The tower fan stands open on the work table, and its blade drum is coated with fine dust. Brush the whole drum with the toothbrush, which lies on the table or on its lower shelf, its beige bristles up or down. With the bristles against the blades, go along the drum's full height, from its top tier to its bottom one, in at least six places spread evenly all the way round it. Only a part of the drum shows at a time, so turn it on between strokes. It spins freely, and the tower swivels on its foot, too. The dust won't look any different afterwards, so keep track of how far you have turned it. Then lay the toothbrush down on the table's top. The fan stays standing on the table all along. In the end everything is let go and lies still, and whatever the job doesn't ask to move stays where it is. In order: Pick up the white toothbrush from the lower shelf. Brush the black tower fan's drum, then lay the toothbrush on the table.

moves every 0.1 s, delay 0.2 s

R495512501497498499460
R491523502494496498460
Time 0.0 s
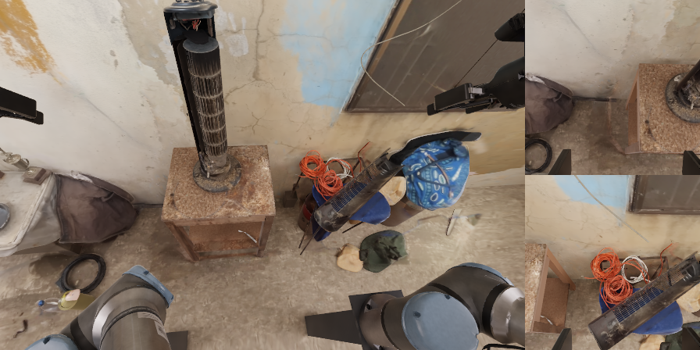C558 R603580347494587550599500512088 L398582325498588548600497509088

R482545504489492497460
R475564506485489496490
R468581507481486495460
R464593508478484494471
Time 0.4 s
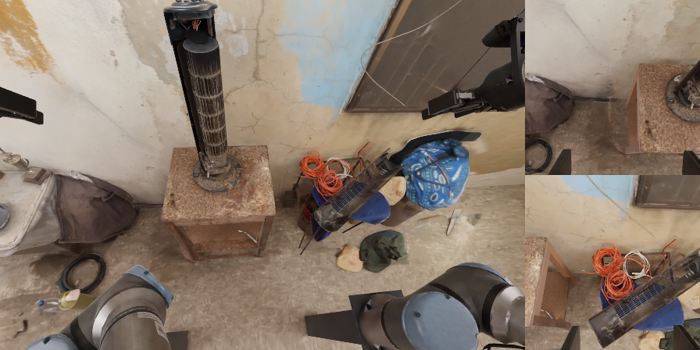C558 R601585347494589546599499515069 L398582325498588548600497509088

R463602504476483493485
R463607500474482491485
R467609492473481489492
R470610485472481487500
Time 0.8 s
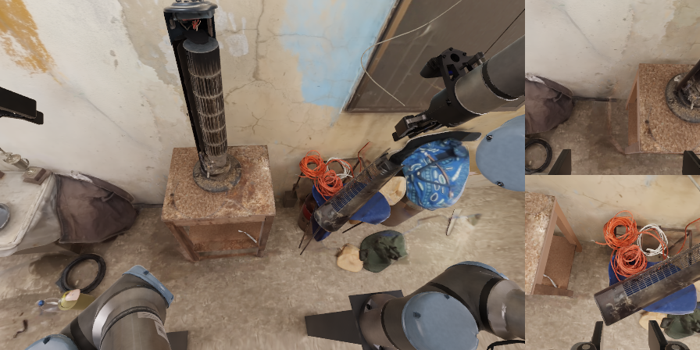C558 R593606349494596529596498528037 L398582325498588548600497509088

R475610477472480485500
R479610470471480482500
R486608461471477476500
R491606454471475470500
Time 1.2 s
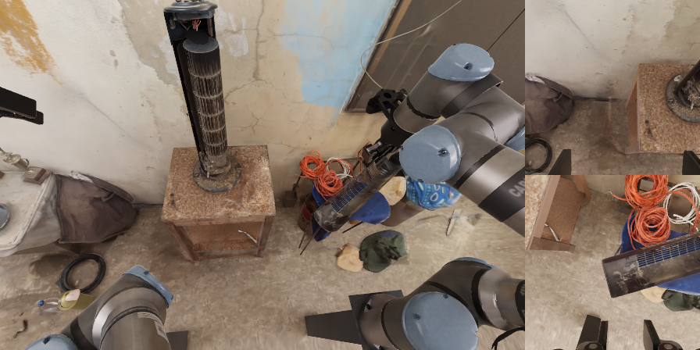C558 R585633347501600506590496543032 L398582325498588548600497509088

R494600450474471464500
R495594447477467459500
R490591446481466461500
R484589445484465463500
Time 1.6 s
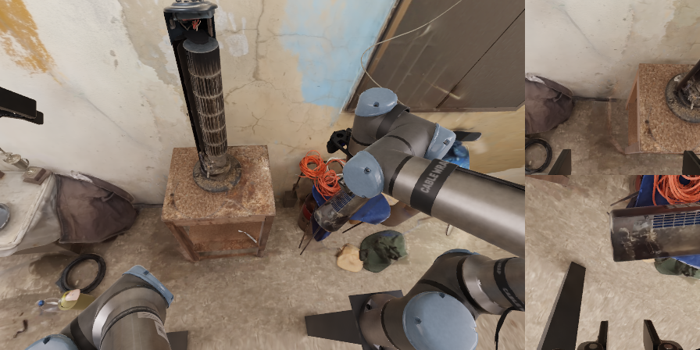C558 R581659337525596485577489562032 L398582325498588548600497509088

R476589445487469472500
R469589445489474480500
R463589445491482490500
R459590445491488497500
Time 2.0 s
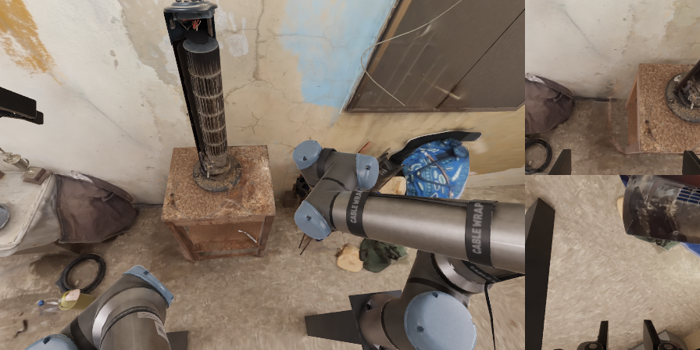C558 R577681324557581483552480583032 L398582325498588548600497509088

R455591447492493503500
R452592450493497507500
R448593456494500509500
R444593461496502510500
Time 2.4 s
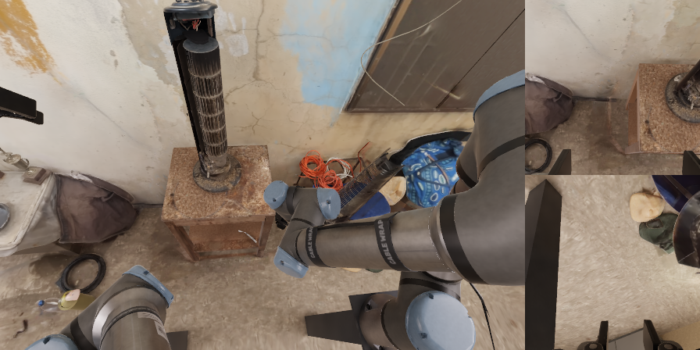C558 R567702311563577485540485590032 L398582325498588548600497509088

R441594469498503510500
R438595475501503510500
R437597483504503510500
R437598490507504509500
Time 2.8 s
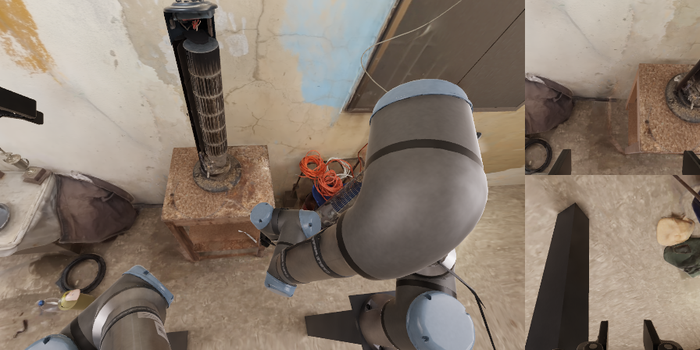C558 R554725301556581482542491590032 L398582325498588548600497509088

R438598498510504508500
R439599504513504507500
R440599510515504506500
R441600514518504506500
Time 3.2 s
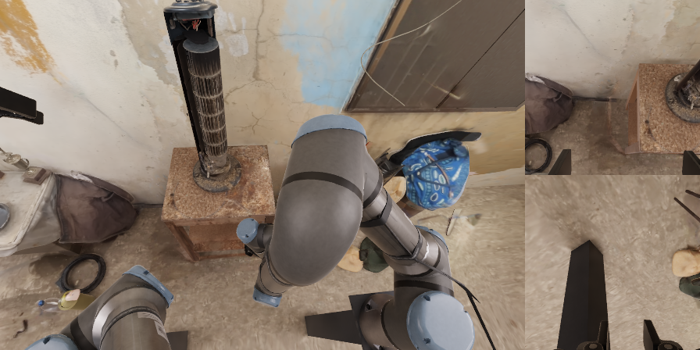C558 R539748299549585484546490588032 L398582325498588548600497509088

R443601518520504506500
R444601521522504506500
R446601523524504506500
R448601526526504507500
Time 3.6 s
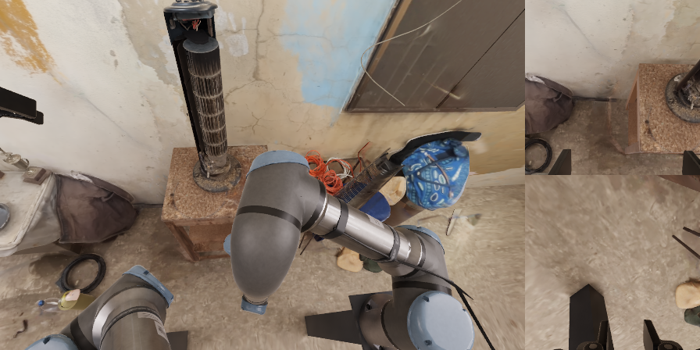C558 R524771302545589495549480585032 L398582325498588548600497509088

R450600530526504507500
R451599535526504507500
R460584549518504505500
R468569561510503504500
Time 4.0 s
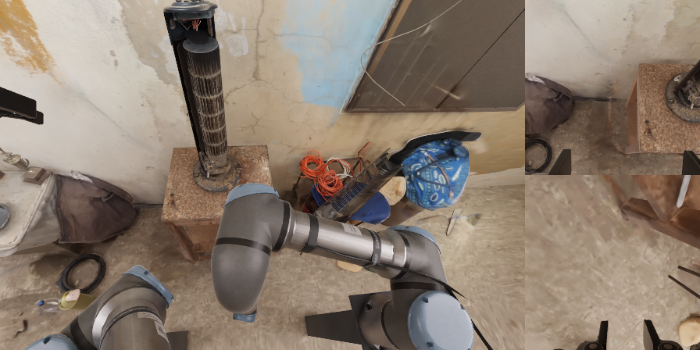C558 R511796308540591512553466577032 L398582325498588548600497509088

R479548567502502502500
R488532569496501500500
R493520559494501499500
R497512549494500499500
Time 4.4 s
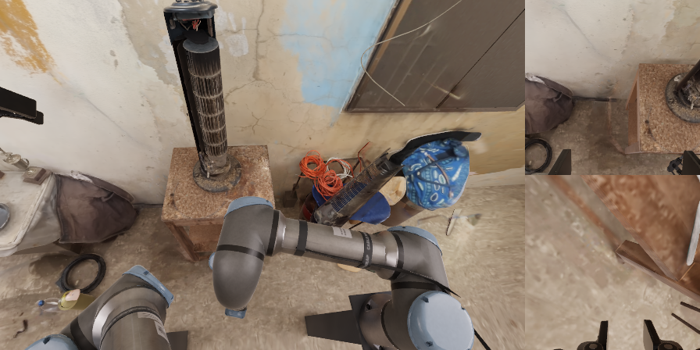C558 R502813321537590521557460572032 L398582325498588548600497509088

R499508535495500499500
R500505525496500500500
R501503515
R501502509
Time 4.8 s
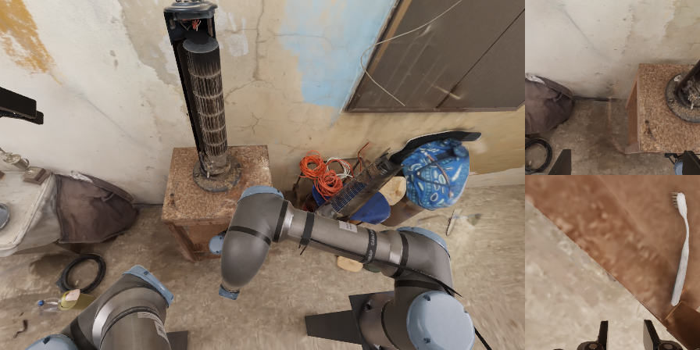C558 R501817333538591517557463574032 L398582325498588548600497509088

R501502505
R501501502
R501501501
hold
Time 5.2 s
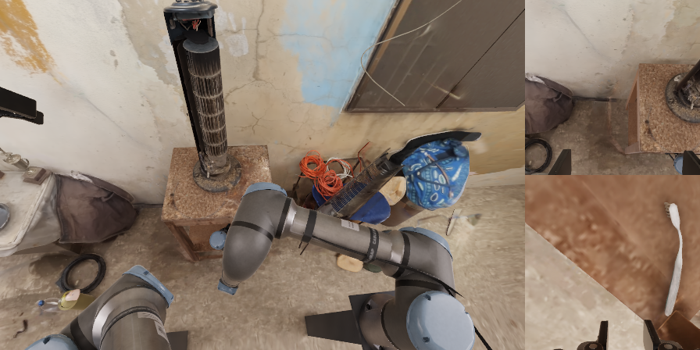C558 R501817336537592515557464574032 L398582325498588548600497509088

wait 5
R502502509497501499500
R503504518495501499500
R506508535490502499500
R508511548486502498500
R509512552484502498500
R509512552483502498500
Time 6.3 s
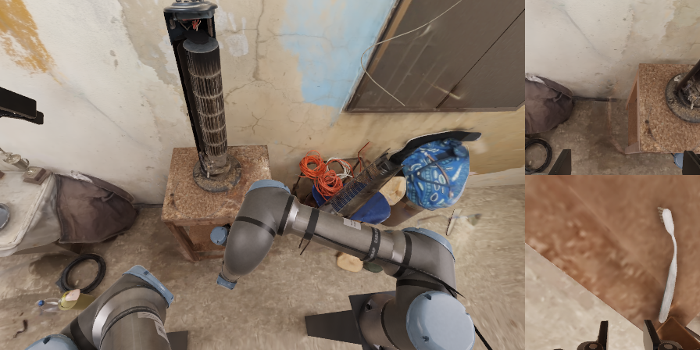C558 R502818340538592511557467575032 L398582325498588548600497509088

R507510539484502498500
R505508527485501499500
R504506516488501499500
R502504509491500499500
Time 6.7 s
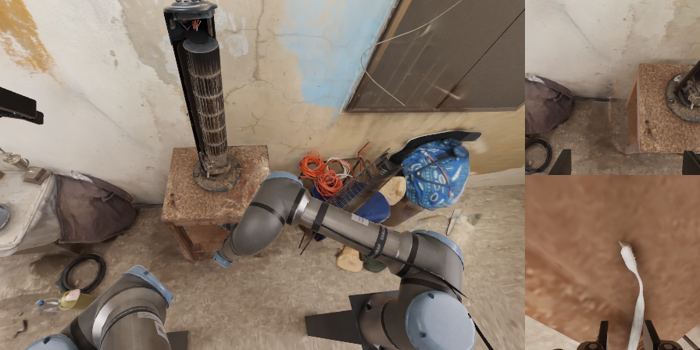C558 R503821352540592498558476578032 L398582325498588548600497509088

R501503505494500500500
R501502503497500500500
R500501501
hold
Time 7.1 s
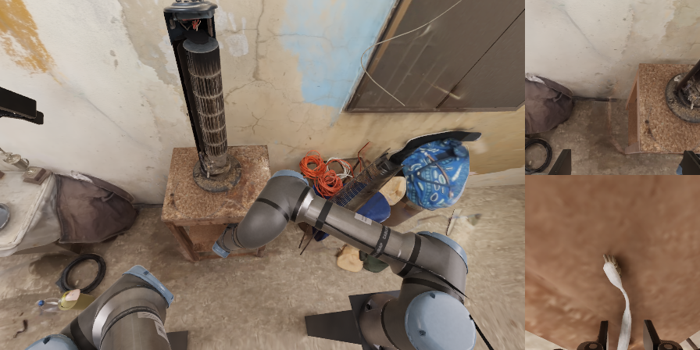C558 R504823355541591490558483580032 L398582325498588548600497509088

hold
hold
R500503500500500500468
R500505500500500500468
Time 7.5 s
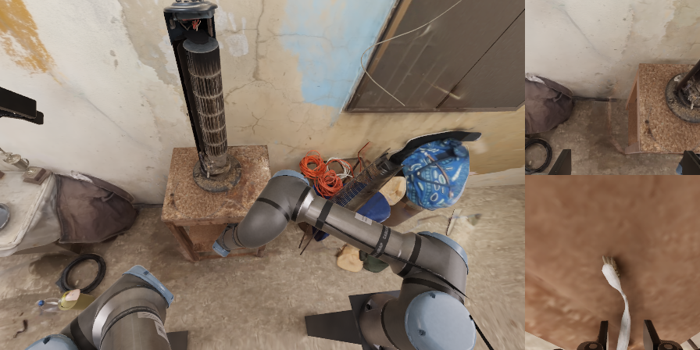C558 R504823355541591489558483580032 L398582325498588548600497509088

R500505500500500500468
R500504500
R500503500500500500479
R500501500500500500491
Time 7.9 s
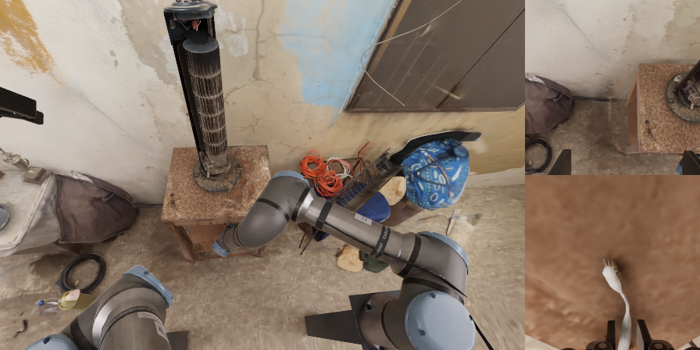C558 R504824355541591489558483580015 L398582325498588548600497509088

R500501500500500500491
R500501500500500500491
R495495493506500501491 L500500500500500500460
R490488486512500501491 L500500500500500500460
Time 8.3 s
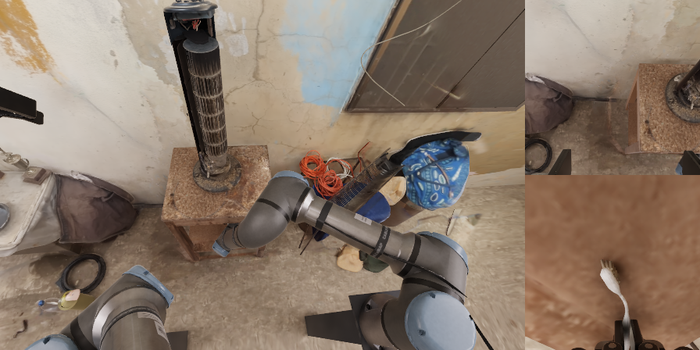C558 R504824355541591489558484580009 L398582325498588548600497509088

R489484464519500502491 L500500500500500500460
R488480444523500502491
R490478424526500503491 L500500500500500500462
R493478409526500503491 L500500500500500500478
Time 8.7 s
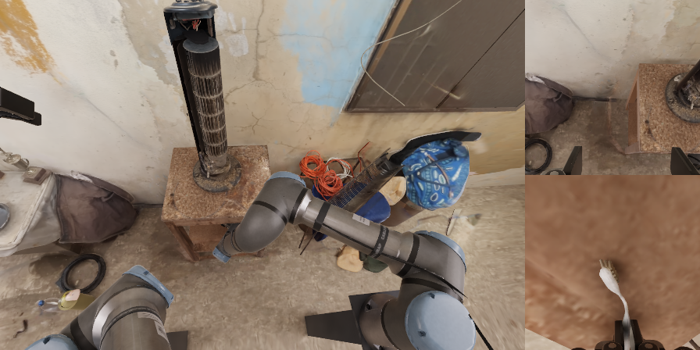C558 R503823351540591496558477578009 L398582325498588548600497509065

R497476399522500504491 L500500500500500500487
R499474394518500505491 L500500500500500500487
R499463396504502507491
R497452399492504510491
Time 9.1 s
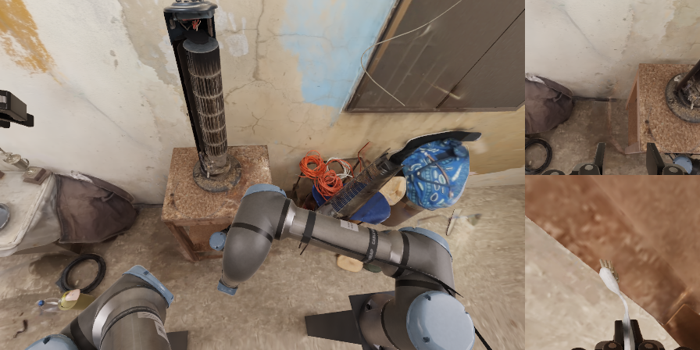C558 R502818331539591515559463572009 L398582325498588548600497509036

R496438405479506513491
R494427411470508515491
R496415421468510516491 L508505501500504503500
R498406430468512517491 L515510503500508505500
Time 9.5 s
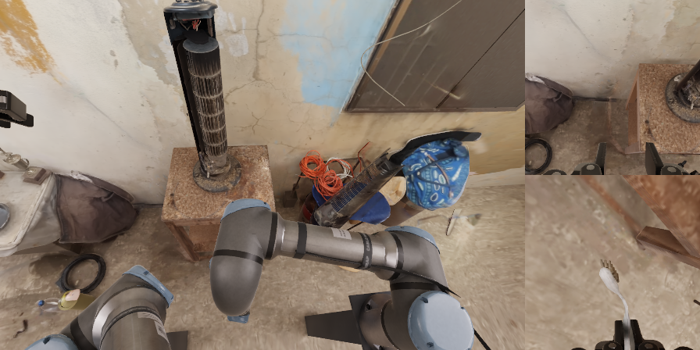C558 R501808307532594511564470571009 L398582325498588548600497509035

R504398446472516516491 L529519505500516510500
R509392458476520516491 L541527507501522513500
R518390477484527513491 L552534509501529517500
R525390493490533511491 L560539510501533520500
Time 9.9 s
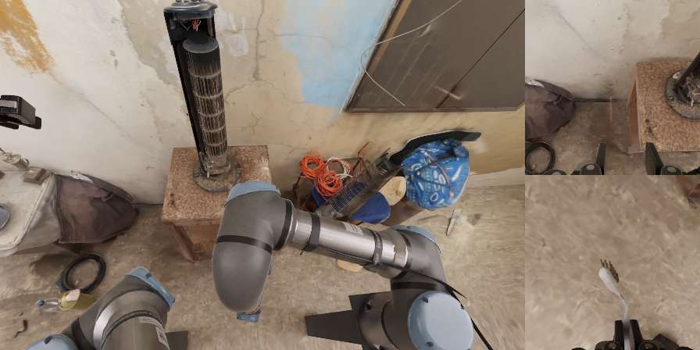C558 R501787289519597483573497569009 L401584325497588548600501503035

R532394511497541508491 L565542511501536522500
R536399524502547505491 L568544511501537523500
R536406533505553503491 L570545511502538523500
R534413539507557503491 L571546511502538523500
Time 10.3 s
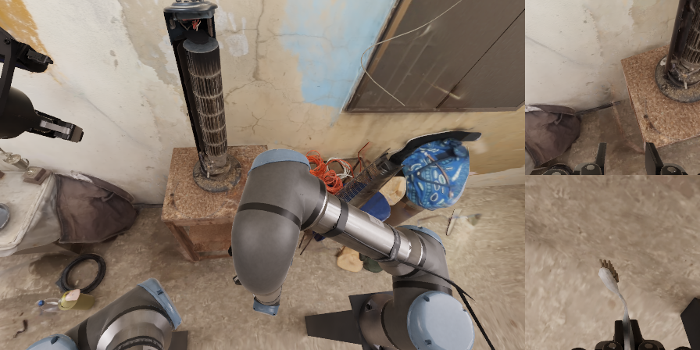C558 R506762286504595470588511547009 L414593328497587550596517477035

R527419541506559504491 L571546512501538523500
R521424542506560506491 L571546512501538523500
R511426541503560509491 L571546511501538523500
R504427540501559512491 L571546511501538523500
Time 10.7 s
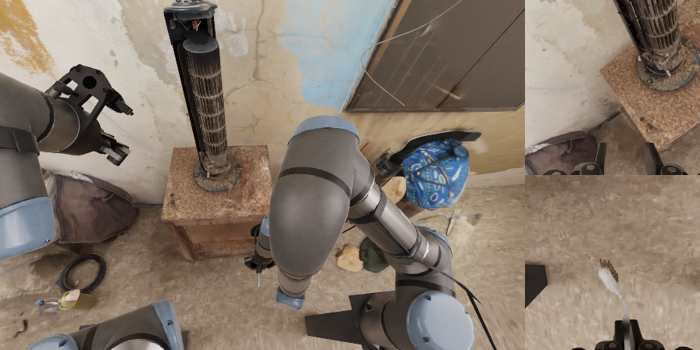C558 R514740295489597477599512504009 L431604331496585552579534449035

R494426538497558517491 L571547511501538523500
R486424537495557521491 L572547511501538523500
R478421538493554526491 L572547511502538524500
R472418539491552530491 L572547511502539524500
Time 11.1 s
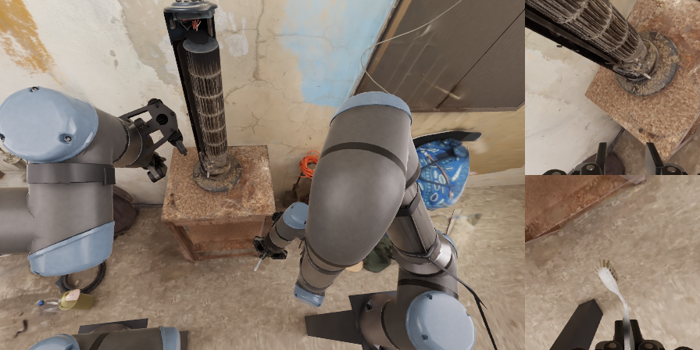C558 R515723305471595488588521456009 L448615334497584554552547429035

R468416544491549535491 L571547511502539524500
R467414549491547538491 L571547511501539523500
R470414557493544542491 L571547511501538523500
R475414565495542544491 L571547511501538523500
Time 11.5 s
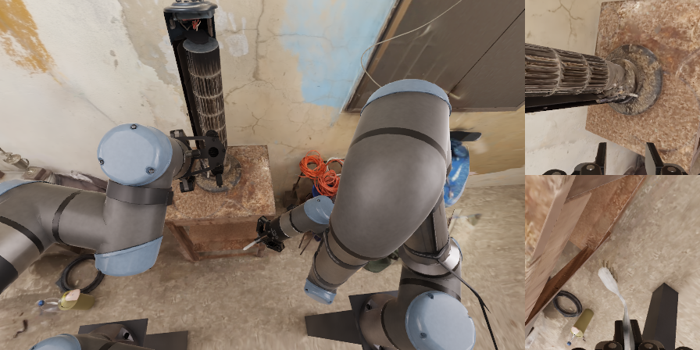C558 R509705314447585501553534423009 L465626337498583556516555418035

R486420569497540543491 L569545510501537523500
R496425572499538543491 L567542510501535522500
R506436567501533538491 L559537509501532519500
R512445562502529534491 L552533508501528517500
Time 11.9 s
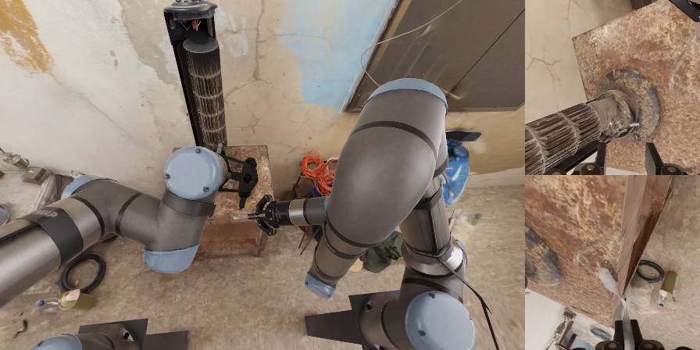C558 R502685329425562521509541409009 L482637340500582557479555419035

R514457550502523527491 L541526507501522513500
R513467539502518521491 L533521505501517511500
R510477528502513515491 L523515504501512508500
R508484519501509510491 L516510503501509505500
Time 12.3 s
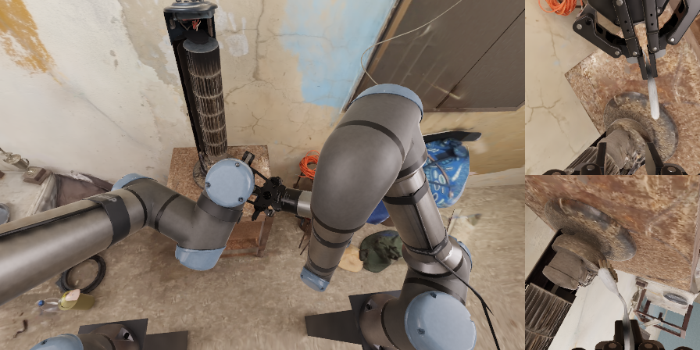C558 R503671345418539542474540412009 L494645342501582557453551428035

R505490512501506506491 L510506502500505503500
R503493506500503504491 L506503501500503502500
R502496503 L504502501
R501497501 L502501501
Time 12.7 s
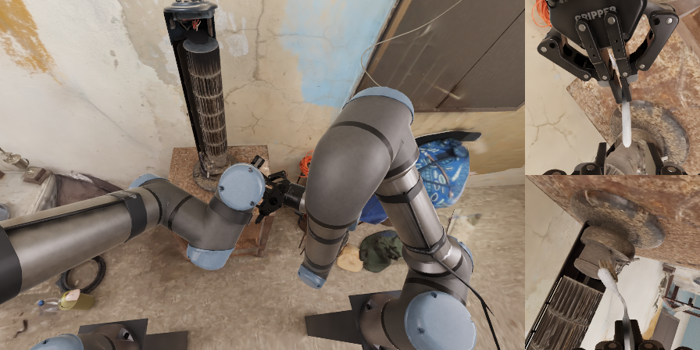C558 R505667350418531549463537415009 L499648343502582557445549432035

R501498501
hold
hold
hold
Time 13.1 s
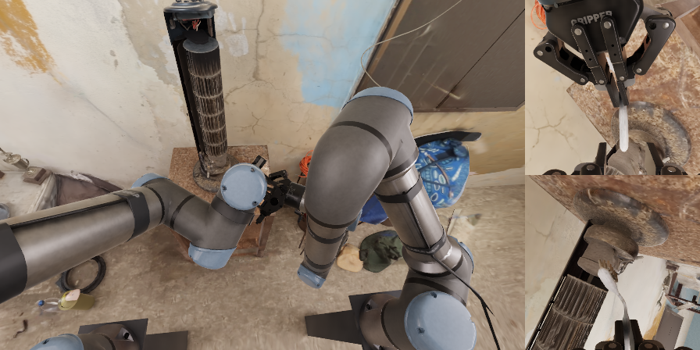C558 R506666351418529550461537415009 L499649343502582557444548433035

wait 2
L500509506
L499519513501499499500
L500530522
L499538528
L499537526
L500533524
L500525518
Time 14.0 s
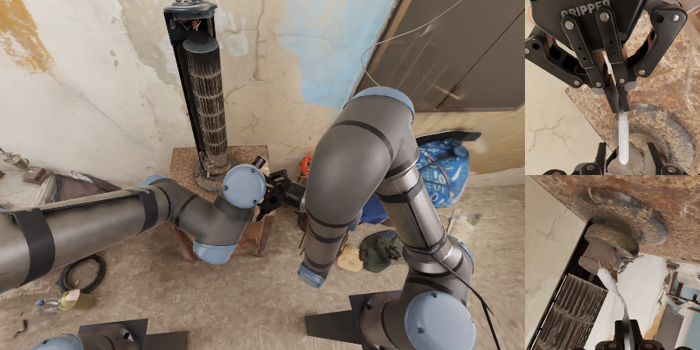C558 R506666351418529550461537415009 L499655347502582558444549433035

L500518513
L500511508
L500507505
L500503503
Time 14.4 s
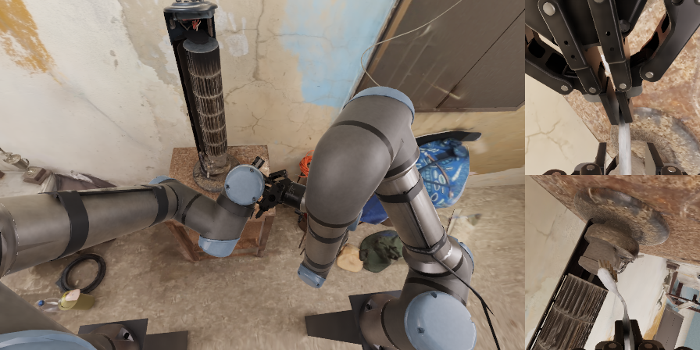C558 R506666351418529550461537415009 L499661352502582558444549433035

L500502502
hold
L500500501500499499466
L500500501500500499466
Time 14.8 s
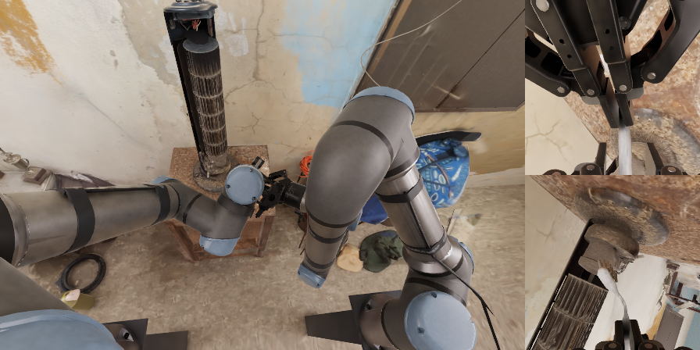C558 R506666351418529550461537415009 L499663353502582558444549433035

L500500500500500499466
hold
L500500500500500500481
L500500499500500500490
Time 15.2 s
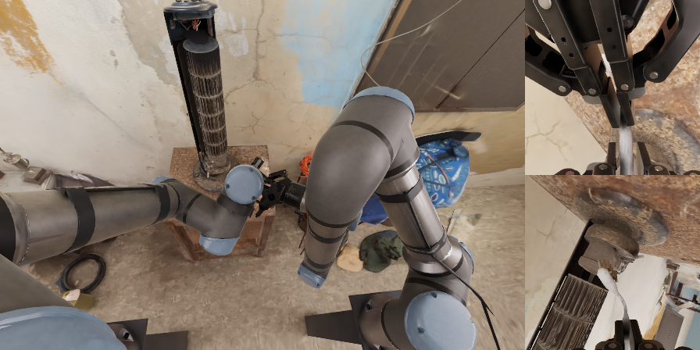C558 R506666351418529550461537415009 L499663353502581558445549433015

L500500499500500500490
L500500499500500500490
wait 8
R500500500500501500532
R500500500500501500532
R500500500500501500532
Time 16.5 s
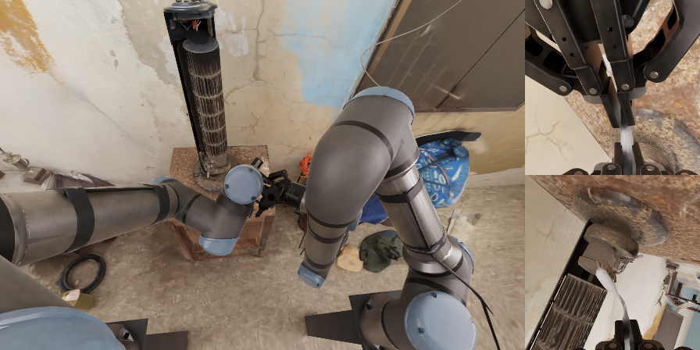C558 R506666351418529550462537415009 L499663353502581558445549433010

R501500500500500500532
R500500499500500500523
R500500499500500500508
hold
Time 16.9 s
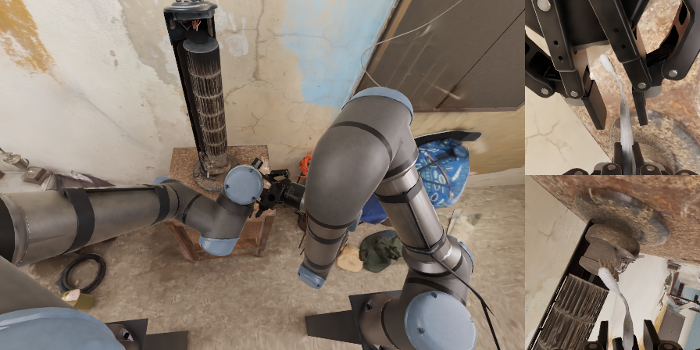C558 R506666351419529550461537416036 L499663353502582558445549433010

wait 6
R509497495
R518494490
R534485482501499498500 L495494498503499499490
R548477476502498497500 L491487496505497497490
R556464481505493491500 L478481500514494492490
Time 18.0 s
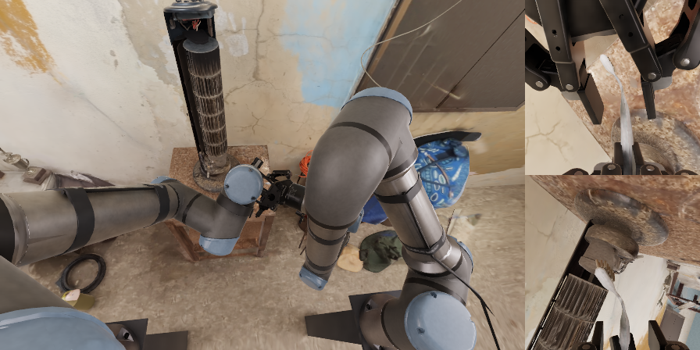C558 R507666349419529550461537416040 L500663353502581558445550433010

R560454487508490486500 L466478504521491487490
R558449495510487481500 L455475509529488483490
R555447500511485479500 L448473513534487480490
R552448503511485479500 L443473514537485479490
